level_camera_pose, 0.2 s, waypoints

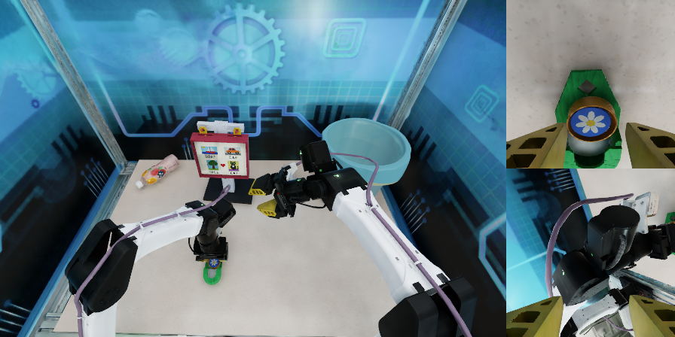R 2 505 374, -87 48 14, 42 85 -32, 46. L -138 773 335, 1 100 -4, 100 -1 1, 42. Camera 807, -1 72 69, 100 1 0
R501626343413548514542585468046 L466693334501600496600499501042

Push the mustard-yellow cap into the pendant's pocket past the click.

R501626343413548514542585469046 L465688332504600500598496479052
